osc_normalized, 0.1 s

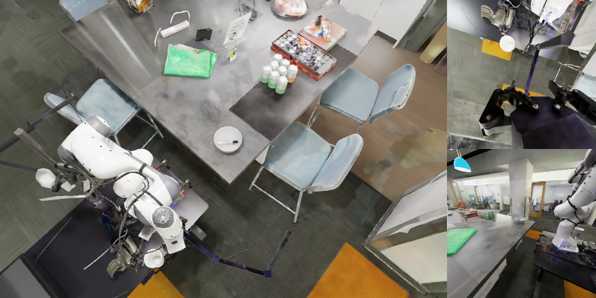R -81 -390 308, -1 -1 -100, 97 26 -2, 87. Camera -120 -679 1578, 35 29 -89, 65 -76 0

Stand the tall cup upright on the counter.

[-0.204, 0.090, 0.002, -0.003, -0.025, -0.142, -0.99]
